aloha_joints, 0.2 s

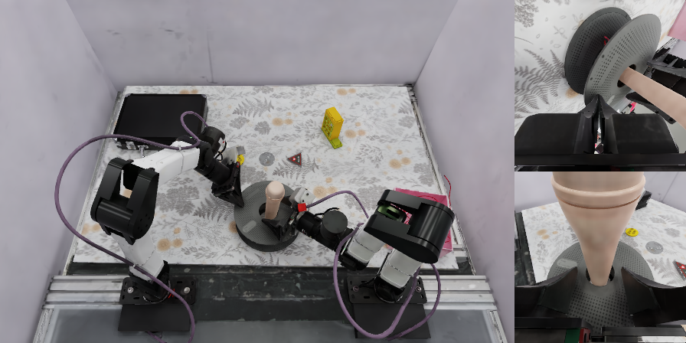R joints 56 96 8 85 1 0, 200 -8 100, 56 83 -6, 83 -56 0, 74. L joints -23 101 63 -42 38 -15, 235 83 79, -11 -62 -77, -16 -76 63, 0. Camera -181 22 943, 51 1 -86, 0 -100 -2
[-0.399, 1.760, 1.094, -0.727, 0.667, -0.268, 0.00, 0.983, 1.668, 0.133, 1.484, 0.010, 0.006, 0.81]

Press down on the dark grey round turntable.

[-0.400, 1.755, 1.083, -0.720, 0.641, -0.274, 0.00, 0.981, 1.655, 0.136, 1.513, 0.008, 0.013, 0.88]
